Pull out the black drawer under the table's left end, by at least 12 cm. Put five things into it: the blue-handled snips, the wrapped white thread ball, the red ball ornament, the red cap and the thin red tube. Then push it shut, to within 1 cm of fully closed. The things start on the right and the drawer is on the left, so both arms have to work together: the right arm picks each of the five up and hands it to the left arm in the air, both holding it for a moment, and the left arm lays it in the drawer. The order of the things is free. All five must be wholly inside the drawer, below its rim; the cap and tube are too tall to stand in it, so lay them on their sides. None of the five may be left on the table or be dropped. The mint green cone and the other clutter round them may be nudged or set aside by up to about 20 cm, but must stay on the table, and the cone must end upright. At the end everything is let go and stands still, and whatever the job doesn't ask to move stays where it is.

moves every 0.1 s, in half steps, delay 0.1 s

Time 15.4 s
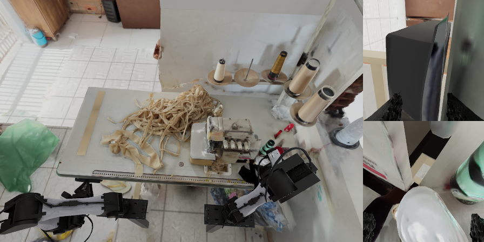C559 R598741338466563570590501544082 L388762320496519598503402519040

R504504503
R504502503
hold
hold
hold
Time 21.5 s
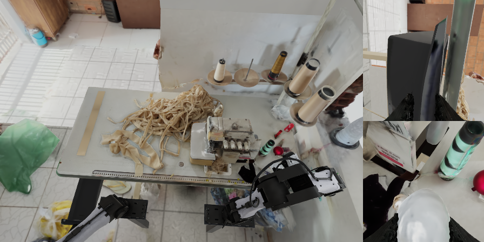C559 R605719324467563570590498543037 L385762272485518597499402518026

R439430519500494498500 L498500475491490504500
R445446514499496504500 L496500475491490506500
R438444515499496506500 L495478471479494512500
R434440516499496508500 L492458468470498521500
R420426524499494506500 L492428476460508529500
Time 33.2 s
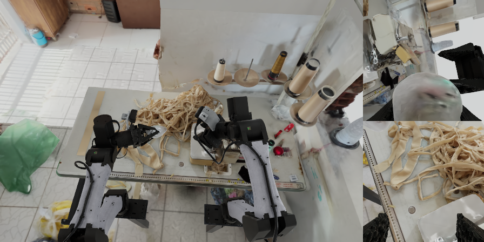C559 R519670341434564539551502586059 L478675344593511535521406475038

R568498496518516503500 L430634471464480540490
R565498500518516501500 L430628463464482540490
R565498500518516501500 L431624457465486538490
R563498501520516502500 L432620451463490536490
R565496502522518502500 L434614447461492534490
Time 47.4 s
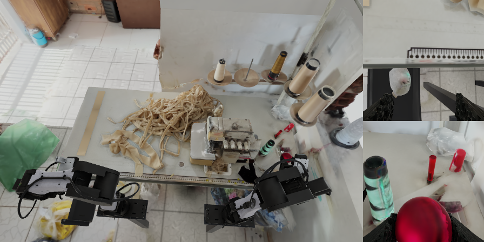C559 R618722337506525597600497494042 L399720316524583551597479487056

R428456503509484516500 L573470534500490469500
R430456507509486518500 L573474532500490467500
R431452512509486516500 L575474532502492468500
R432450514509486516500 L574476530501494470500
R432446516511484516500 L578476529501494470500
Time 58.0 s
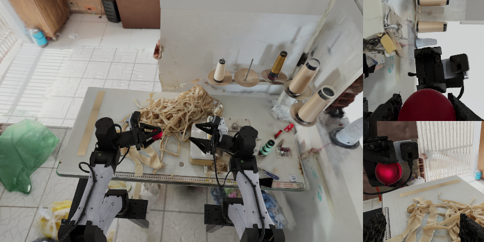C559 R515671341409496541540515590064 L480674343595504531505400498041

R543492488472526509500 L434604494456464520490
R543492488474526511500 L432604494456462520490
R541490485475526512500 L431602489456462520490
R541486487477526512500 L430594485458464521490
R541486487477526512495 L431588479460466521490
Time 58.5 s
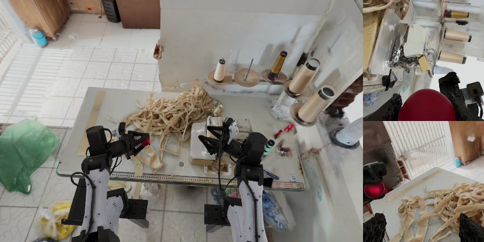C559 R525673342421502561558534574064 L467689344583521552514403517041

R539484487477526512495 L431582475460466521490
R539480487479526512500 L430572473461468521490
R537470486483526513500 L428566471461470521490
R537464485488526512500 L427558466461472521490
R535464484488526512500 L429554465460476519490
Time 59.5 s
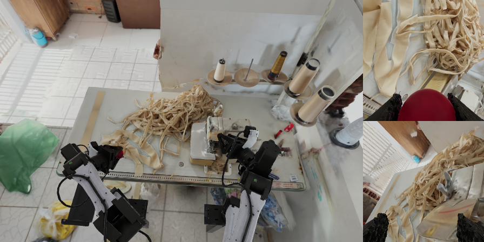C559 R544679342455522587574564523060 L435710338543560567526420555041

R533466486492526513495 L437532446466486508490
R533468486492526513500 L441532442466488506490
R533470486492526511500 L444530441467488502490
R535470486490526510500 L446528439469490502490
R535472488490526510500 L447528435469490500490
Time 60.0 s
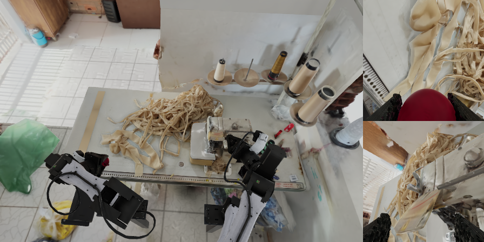C559 R553682340473534590570571495056 L418717331527574562526432569041

R536476490490526512500 L451528434472490499490
R536482490489526514500 L453528432472490497490
R538482491489528514495 L456528431474490497490
R538482491490528512495 L454530430476490500490
R538482493490526512500 L454530430478490500490
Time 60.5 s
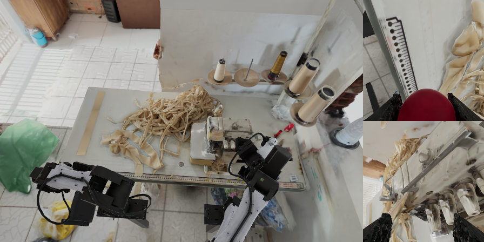C559 R562687338489548587559574467053 L406723321517583554522444580041

R540482493490526510500 L452532430480490500490
R540484493488528510500 L455534427479490502490
R540484493488528510500 L459536425479490502490
R542486492490528510500 L465540424481490503490
R546488492490528510500 L473546424482488499490
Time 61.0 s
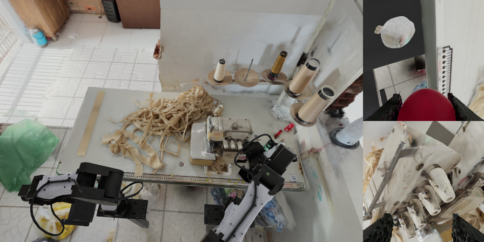C559 R571692336501563578544569443052 L395729308506589546517454587041

R546492492488528510500 L483558428482488497490
R544490494488528510500 L492570431485488495490
R546492494488528510495 L507584450487492492490
R548492495488528510495 L511590463490494490490
R548494495488530510500 L515592484494498491490
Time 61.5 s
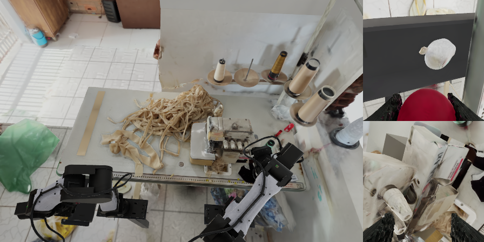C559 R580699332508578562525559423049 L388740297496592539513462592041

R548496495488530508500 L516590493496496491490
R548498495488530508500 L517564495496496489490
R552498493488530508500 L515538495496496489490
R554500496486530508500 L515518495498496489490
R554502496486532508500 L525514496499496486490
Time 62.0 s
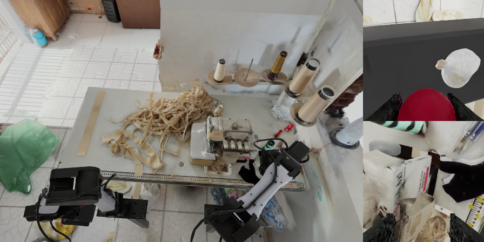C559 R590708328510590542502542409048 L386751296493593537514464592041

R554504496487532506495 L533514498499496482490
R556506494485534505495 L537514499500496480490
R558508496485534505500 L536530501499496482490
R560510497485534505500 L532542504499496484490
R560512497485534505500 L525556509500496488490
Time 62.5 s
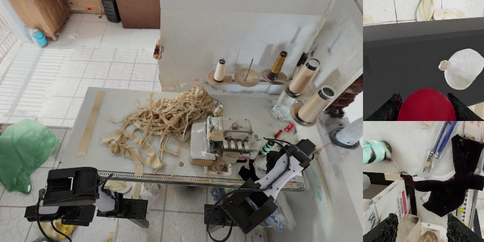C559 R598715325510597523485525404044 L388754296497593537512464592041

R560512497485536505500 L504562509
R555510500487534504500 L494562513
R553508500489534502500 L487560516499496506490
R544502502494528501500 L484542530499496508490
R538496505498524500500 L485526540499496508490
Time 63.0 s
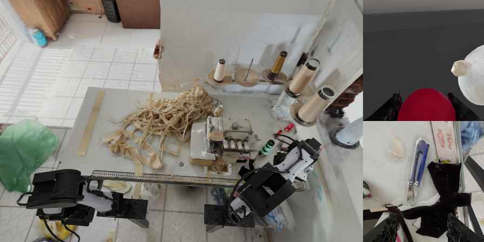C559 R607723323507600505467507406044 L392766299503593537510463592041

R526488511505518497500 L484512532499494506490
R524484513507514497500 L487506524499492504490
R524484513507514497500 L492504519500492500490
R526488513506514499500 L499504518500492500490
R524490513504514499500 L501504518
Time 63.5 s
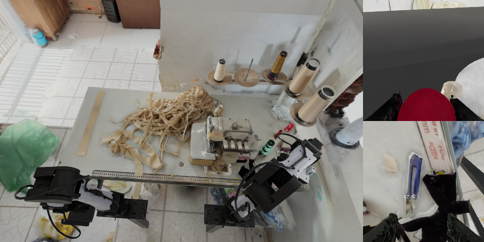C559 R610725321506600499460502408044 L391768305500593536512464592041

R524490513504514499500 L501504516500494498490
R524490513506514499500 L501502516
R526490515506514499495 L499502516
R524490513506514499495 L501502516
R526490513504514499500 L501502516
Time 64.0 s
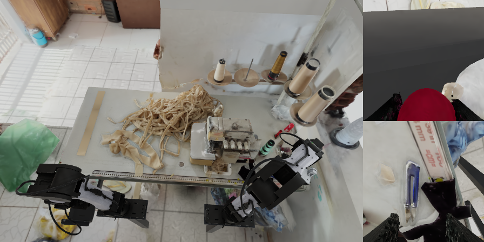C559 R612728321505600495455497411040 L391768308500593536512464593041

R526490513504514499500 L501502518
R526492513504514499500 L503502519
R523490510504514499500 L501504516
R518488511507512497500 L501504508
R518484513509510498500 L501502504
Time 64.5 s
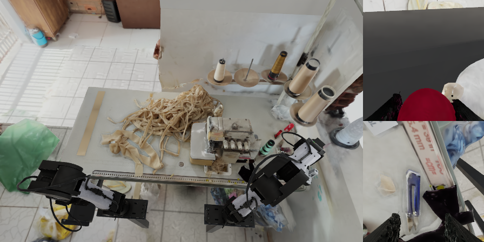C559 R614729321504600491451494413040 L391768312500593536512464592041

R516484513511508498500 L502502500
R516484515511508498500
R514484515511508498500
R514484515511506498500
R510486514508506499500
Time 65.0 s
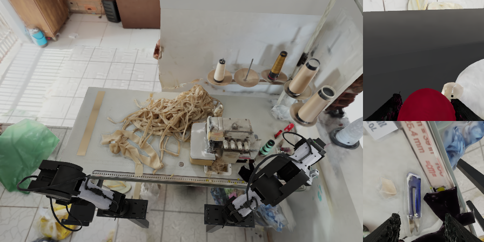C559 R615728321505600492450495414040 L391768312500593536510464593041

R504490513508504501500
R498496510506502503500
R495500505
R494502501
R496500499
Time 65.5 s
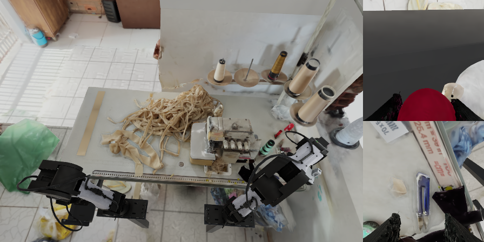C559 R616727322506600495448499415040 L391768312500593536509464593041

hold
hold
hold
hold
hold
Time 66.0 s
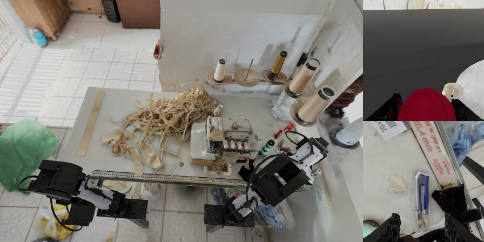C559 R616727322505600495448498415040 L391769312500593536509464593041

hold
R502526500 L500500500500500500514
R502550502500496498500
R502568502 L498486498500500500507
R502576502 L499472492
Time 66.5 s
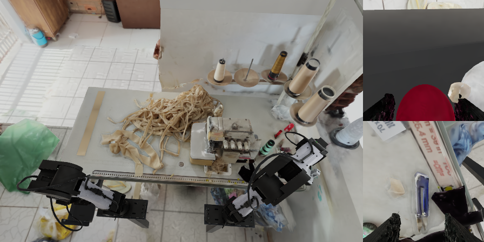C559 R616730322504600494448497415040 L391768312500593537509463593053

R507558505503494494500 L498442487
R511542508505494493500 L496414487
R510524510505496493500 L494428487
R507522507503496494500 L496424489
R503524505 L506420487499504494500
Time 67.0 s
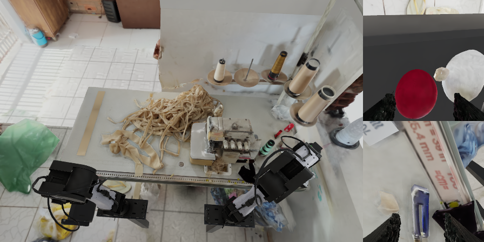C559 R616738322504600494448497415040 L390759311497593537509463593051

R500524502 L504412489499504496500
R498526500 L498400491
R496526499 L503404492
R496526501 L507412493499504494500
R498522502 L512434492499504494500
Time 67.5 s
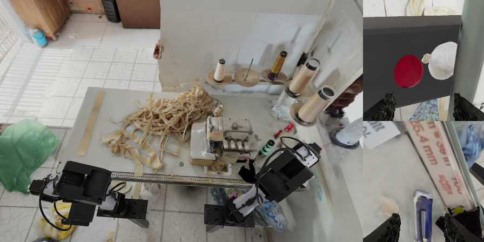C559 R616740322504600494448497415040 L388744310498593536509464593051

R498520502 L511442494
R498520502 L509446494
R496522501 L503442494
R496522499 L499444496
R496520499 L499448496
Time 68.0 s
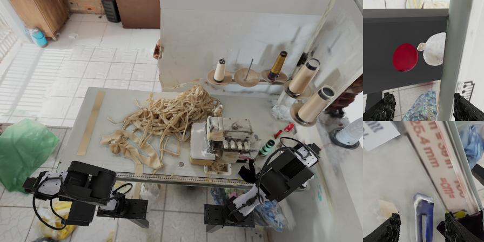C559 R617741322504600495448498415040 L389738310501593536508464593051

R496518501 L499456496
R496522501 L499464496
R496526499 L499468496
R496528499 L496470497503502507500
R500524502 L494470497503502507500
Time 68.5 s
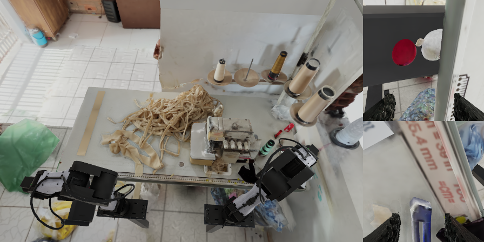C559 R616744322504600494448497415040 L390735310502594535508465593051

R501518504 L494472497503502507500
R501514504 L496478499501502504500
R500510502 L500486502
R498508502 L502494502
R498508502
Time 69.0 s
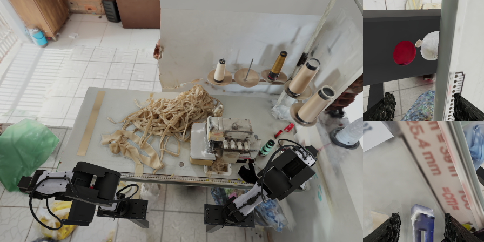C559 R616745322505600495448498415040 L389732309500593536509465593051

R496508501
R498506500
hold
hold
hold
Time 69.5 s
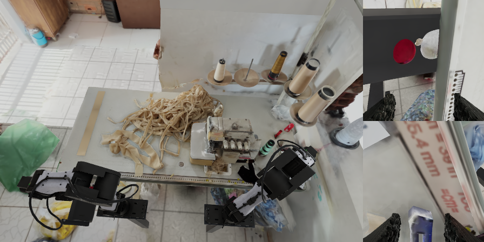C559 R616746322505600495449498414040 L390732309501593536509465593051

R500500500500498500460
R500500500500500500460
R498500500500500500482
R498500498500500500482
R498500498500500500482
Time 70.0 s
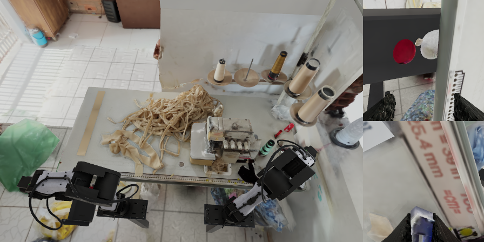C559 R616746322505600495449499414018 L390732309501593536509465593051

R498488498
R498476500
R498458500
R498440500
R500440500
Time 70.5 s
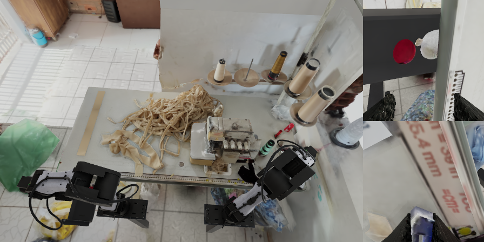C559 R616746322504600495449498414018 L390732309501593536509465593051

R506446503
R504460503
R502468500
R504468503
R506472503
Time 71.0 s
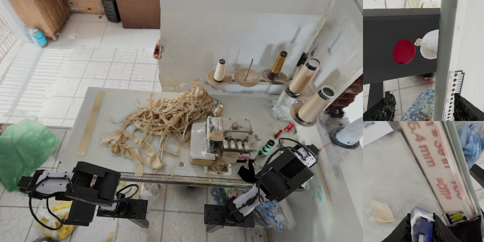C559 R616741322504600494449497414018 L390732309501593536509464593051

R504480503
R500492500
hold
hold
hold
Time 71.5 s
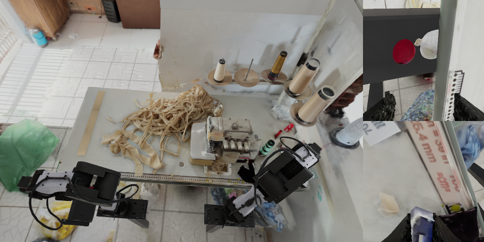C559 R616738322505600495449498414018 L390732309501593536509464593051

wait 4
R502472500500500500504 L514492511508508503500
R502442500 L529486520513516505500
R502444500 L529488518514516503500
R494432499 L545494522514520499500
R483430495499498504500 L560500525516524493500
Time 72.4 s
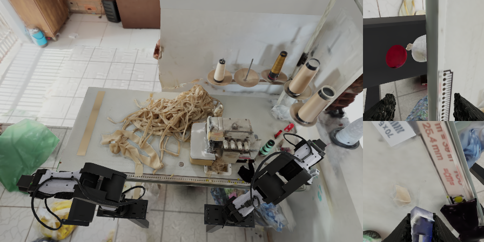C559 R618730324508600497449501414018 L389727312495591542516459590051

R481418494501496506500 L572500528516526493500
R483434495501496504500 L567504521512522490500
R473436503509490506500 L573504524514524490500
R462438509517484505500 L578502529518528489500
R463434515523482506500 L580502529518530489500
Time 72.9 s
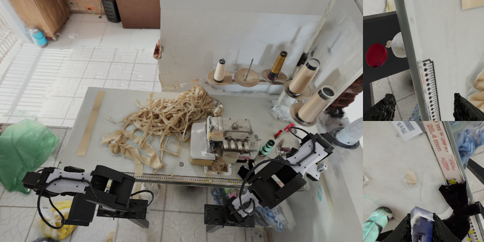C559 R617717324509600500452504413018 L395724317496586550527452584051

R459426525530478501500 L585496534522532492500
R453426532535474498500 L591496537526536493500
R458448527529478499500 L580500529520530491500
R454446530533476498500 L582496531524532492500
R451444536537474497500 L585494536526534493500
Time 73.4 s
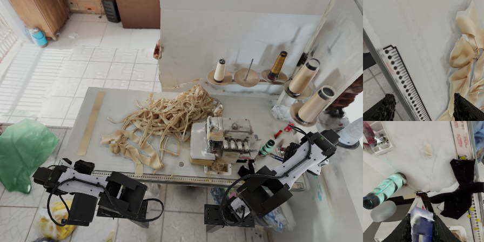C559 R610702327511597520463522410018 L405720325503578563545443568051

R460458531531478498500 L575500526520528491500
R453458536533476496500 L577496526522530492500
R446460539536472494500 L580494529526534493500
R435458543540466493500 L592492533530540493500
R431454544545464490500 L592486533533542496500
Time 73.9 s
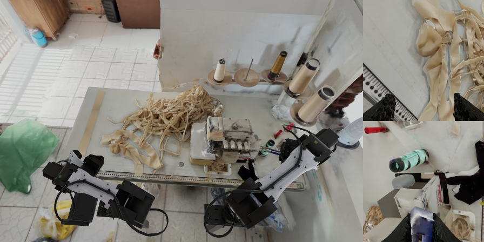C559 R602692330513592538476540412018 L415716331513568572558436550051

R432456547545462488500 L586484530533542496500
R438458550547462486500 L582482529535542496500
R442460550548460484500 L578482527535542496500
R444460551548460482500 L575482526537542499500
R444460551548458480500 L569478525538542501500
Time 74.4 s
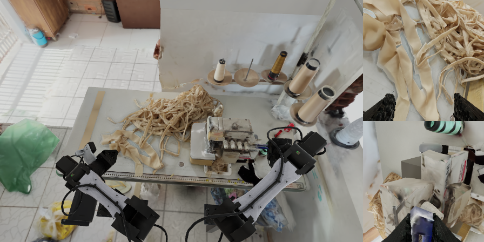C559 R586683334509578563499563422018 L431710337534551579568429516051

R444460551549458478500 L567478523538542503500
R444460549551458479500 L563474520538542503500
R445460547549456478500 L562474517538542503500
R445460545549456476500 L560474515538542503500
R443460542549454476500 L559476513538542501500
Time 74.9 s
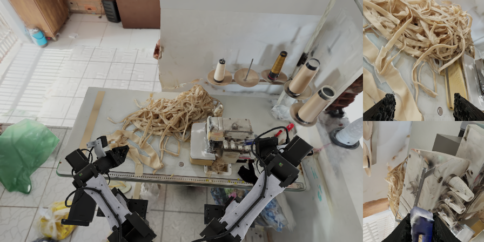C559 R575678338501562578519577439018 L443704341552537577572432484051

R442462538549454475500 L557476510538540501500
R443460536549454475500 L555474510538540501500
R441462534549452475500 L555472508538540501500
R441462532549452475500 L556470506536542501500
R440464528549452475500 L554472504536540501500
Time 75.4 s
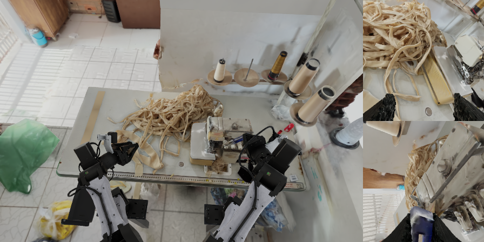C559 R563675340486544588540584464018 L454697342571522567565442450051

R439464523550452473500 L552472504535540500500
R437466521550452473500 L550476503533540500500
R438466517550452473500 L550478505533540500500
R438468515550452473500 L552478504535538500500
R439470513550452473500 L552476504536538503500
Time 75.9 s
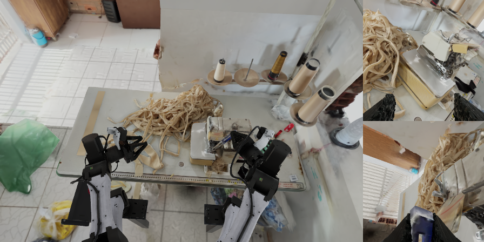C559 R551672341466528590556583495018 L465690343587510549548458423051

R437470509552452473500 L553476502538536501500
R438470507552452473500 L552476504538536501500
R438470503554452473500 L552474504541534499500
R439472501553454475500 L555476502541534499500
R439476499553454475500 L559476501541532499500
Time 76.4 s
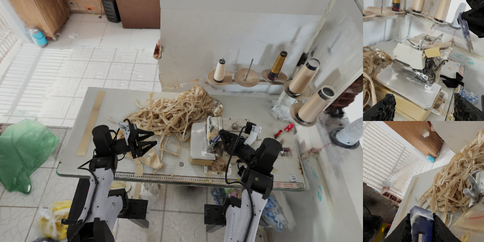C559 R539671342446515583562573528018 L476684343596502526526479406051

R439480499553454477500 L561476501539532497500
R439480499553454477500 L561478501535530496500
R441486499553454477500 L560476503531526496500
R442486497553454479500 L548476503527520497500
R442488495555456480500 L535482507519512495500
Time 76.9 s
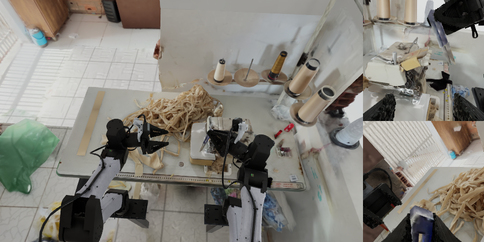C559 R528669341427504568558556559018 L489681341600498503503495400051

R442490493554456482500 L523492510513506498500
R443492491556456484500 L521498510507504497500
R442494493556456484500 L519498510504504499500
R443496491555458486500 L519500510
R441496491557458488500 L518500511502502498500
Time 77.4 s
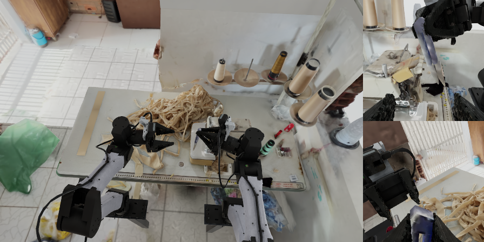C559 R518669341412498547543535583018 L494680341600497495495501400051

R443496490559458488500 L518502511502502498500
R449496491556462492500 L520504514502502500500
R455494490554466494500 L520502514500502500500
R471488491543476498500 L520500512502502500500
R483486493533484498500 L520508514500502500500
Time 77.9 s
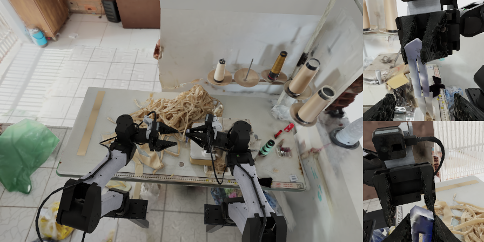C559 R508672341404496526525514596018 L497679340599497490490502401051

R493484493526490501500 L514508513
R495486495520492500500 L510508514
R495488495518492501500 L506504513
R494490497514494501500 L506504513
R490492498512492500500 L504504513
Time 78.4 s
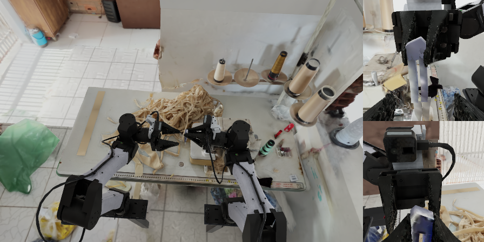C559 R508671340403494522522506597018 L499679340599497487487501401051

R486494497508492499500 L504504513
R484494499506492501500 L504504513
R484494501506494501500 L504502511
R486494501504494501500 L502500509
R485492503 L501500506
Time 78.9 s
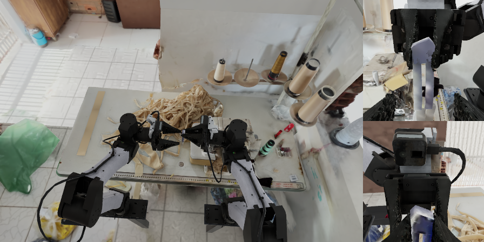C559 R504671339402493516516503599018 L499680341599497488488501401051

R485492503502494500500
R483494503
R483496505502494500500
R483496505
R482494507502496500500
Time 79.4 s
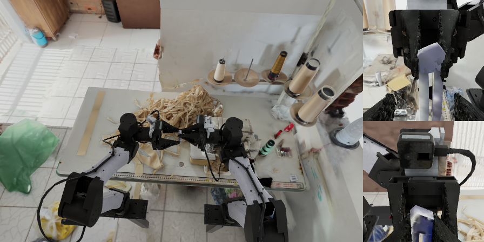C559 R502671339401493512511503599018 L499680342599497489489502401051

R487494506502496500500
R493494507
R497494508
R497496504 L500500500500500500494
R497496504 L498500500500500500494
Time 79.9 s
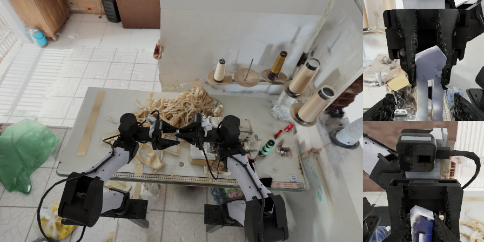C559 R500671340401493509509503600018 L499680342599497489489502401050

R499496504 L498500500500500500488
R499498504 L500500498500500500488
R499498504 L500500498500500500488
L500500498500500500488
L500500500500500500488
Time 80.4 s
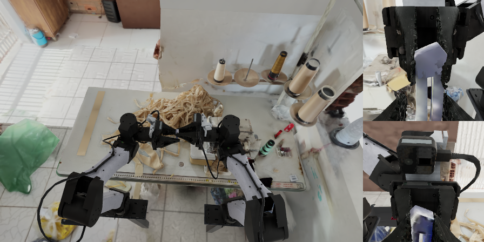C559 R499670340401493509508502600018 L499680342599497489489502401030

L500500500500500500488
L500500500500500500488
L500500500500500500490
L500500500500500500494
L500500500500500500494
